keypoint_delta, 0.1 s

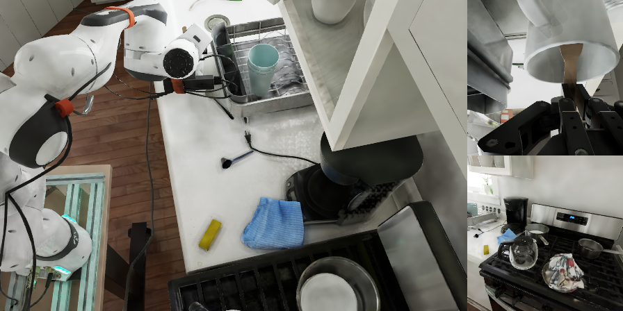R -149 978 870, -6 68 74, -100 -1 -7, 12. Camera 1136, 0 89 45, 100 0 0

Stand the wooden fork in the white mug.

R501521506490498502514498503
